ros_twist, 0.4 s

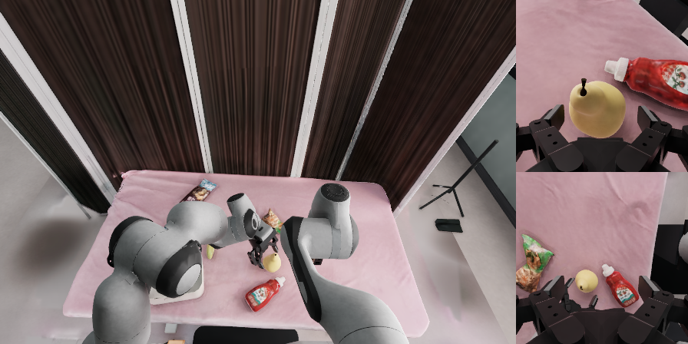R 329 -254 302, 1 1 -100, -100 0 -1, 85. L 387 -122 70, -36 -41 -84, -76 65 1, 85. Camera -64 -67 1155, 65 0 -76, 1 -100 1

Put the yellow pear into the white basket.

right_twist: {linear: {x: 0.000, y: 0.000, z: 0.000}, angular: {x: 0.00, y: 0.00, z: 0.00}}
right_gripper: {position: 0.085}
left_twist: {linear: {x: -0.011, y: -0.013, z: -0.031}, angular: {x: 0.00, y: 0.00, z: 0.00}}
left_gripper: {position: 0.085}
